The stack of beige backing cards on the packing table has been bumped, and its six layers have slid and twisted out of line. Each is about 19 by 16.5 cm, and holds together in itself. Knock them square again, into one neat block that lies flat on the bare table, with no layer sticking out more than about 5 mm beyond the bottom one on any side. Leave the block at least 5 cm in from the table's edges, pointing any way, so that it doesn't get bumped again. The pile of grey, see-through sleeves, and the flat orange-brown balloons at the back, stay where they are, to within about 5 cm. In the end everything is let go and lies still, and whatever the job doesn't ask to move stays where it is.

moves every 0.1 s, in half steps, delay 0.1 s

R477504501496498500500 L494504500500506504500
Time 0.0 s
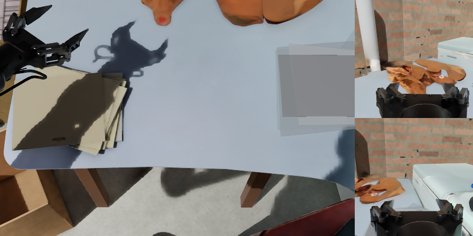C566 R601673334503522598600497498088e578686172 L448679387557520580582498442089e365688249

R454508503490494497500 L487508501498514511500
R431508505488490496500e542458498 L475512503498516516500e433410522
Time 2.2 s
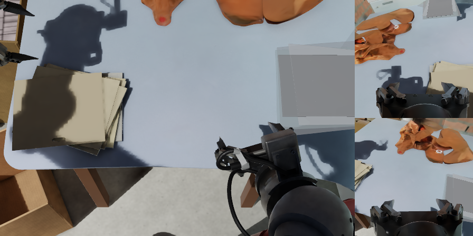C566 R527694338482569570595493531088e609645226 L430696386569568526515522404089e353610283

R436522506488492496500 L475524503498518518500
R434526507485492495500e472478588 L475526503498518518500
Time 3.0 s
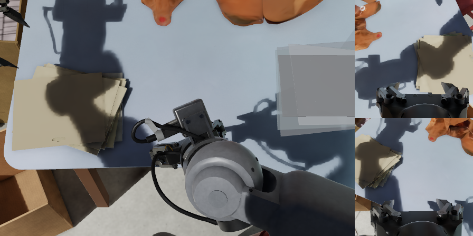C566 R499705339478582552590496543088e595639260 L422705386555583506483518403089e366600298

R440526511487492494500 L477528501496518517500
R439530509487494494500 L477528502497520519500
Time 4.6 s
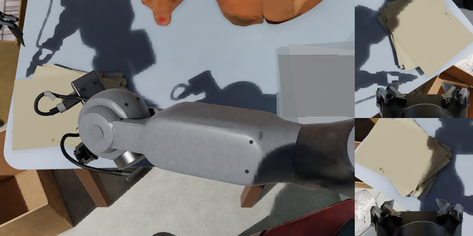C566 R464721341479594527583503556088e559618289 L412720385526596487448503415089e383600313

R491506499498500501500e478468504 L496506500
L496504501e496510501
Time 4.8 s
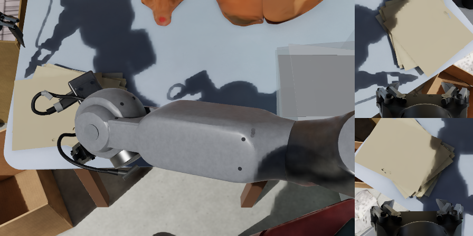C566 R463722340478594526583504556088e557617290 L412721385526596487447502415089e384600313

R501500504 Le494508500
hold
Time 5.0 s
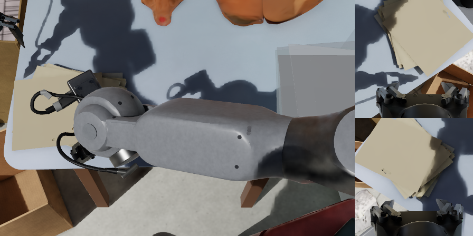C566 R463722341478594526583504556088e556615290 L412721385525596486446502416089e384600313

hold
hold
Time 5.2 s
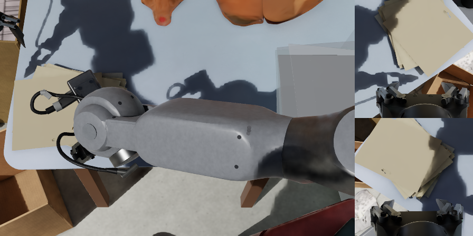C566 R463722341478594526583504556088e556615290 L412721385525596486446502416089e383601313

hold
hold
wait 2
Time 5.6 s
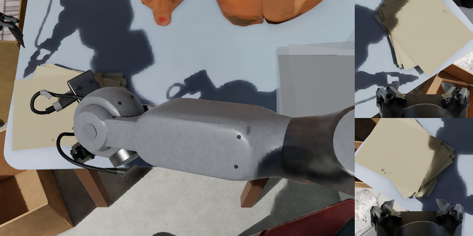C566 R463722341478594526583504556088e556615290 L411721385525596486447502416089e383601313

hold
R503508503 L508514499501502502500
R505514507 L514530497
R504522505 L522550491
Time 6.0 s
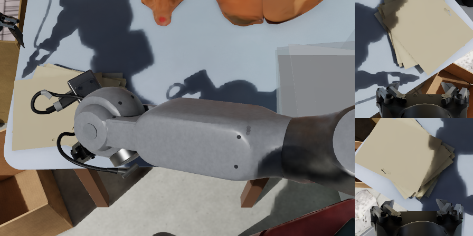C566 R463723341478594526583504556088e556615290 L411723386525596487447502415089e384601314

R503526501e491504504 L526562490
R502528499e489502504 L529548491
